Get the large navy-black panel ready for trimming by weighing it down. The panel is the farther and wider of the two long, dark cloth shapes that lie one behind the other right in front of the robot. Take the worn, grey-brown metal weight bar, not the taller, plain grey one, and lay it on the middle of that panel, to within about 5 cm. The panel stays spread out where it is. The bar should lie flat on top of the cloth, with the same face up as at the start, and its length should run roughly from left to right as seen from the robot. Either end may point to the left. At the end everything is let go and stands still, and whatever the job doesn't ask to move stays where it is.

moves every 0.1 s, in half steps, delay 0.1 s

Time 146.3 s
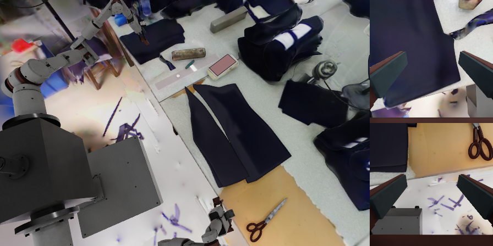C571 R554744228535592515537501407078e485742190 L450748473529595508526501403078e363721436 E500517

B519494492
B519494492
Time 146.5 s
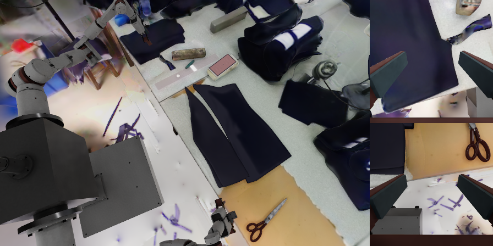C571 R556744227535592514536501407078e487742190 L454748472529595508525501403078e367721437 E500517

B519494492
B518494491
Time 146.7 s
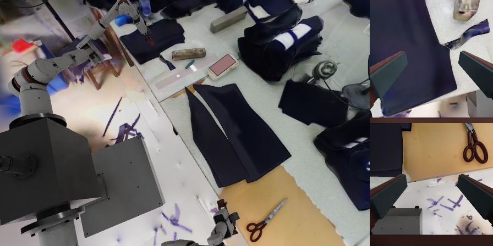C571 R558744226535592514536501407078e489742189 L458748472529595508524501403078e370721437 E500517

B518494491
B518494491
